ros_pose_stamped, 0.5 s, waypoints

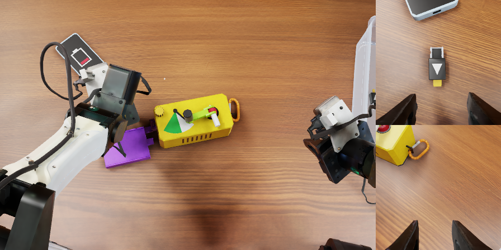R 237 -217 152, 52 39 -76, 60 -80 0, 28. L 337 185 54, 47 17 -86, 36 -93 2, 42. Camera 19 35 906, 31 -2 -95, -1 -100 1
right_pose: {position: {x: 0.2369, y: -0.2173, z: 0.1520}, orientation: {x: -0.890, y: -0.300, z: -0.326, w: 0.107}}
right_gripper: {position: 0.0280}
left_pose: {position: {x: 0.3367, y: 0.1853, z: 0.0537}, orientation: {x: -0.949, y: -0.180, z: -0.257, w: 0.040}}
left_gripper: {position: 0.0419}

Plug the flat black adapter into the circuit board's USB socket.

right_pose: {position: {x: 0.2367, y: -0.2174, z: 0.1518}, orientation: {x: -0.890, y: -0.300, z: -0.325, w: 0.107}}
right_gripper: {position: 0.0277}
left_pose: {position: {x: 0.3395, y: 0.1884, z: 0.0461}, orientation: {x: -0.948, y: -0.183, z: -0.255, w: 0.047}}
left_gripper: {position: 0.0414}
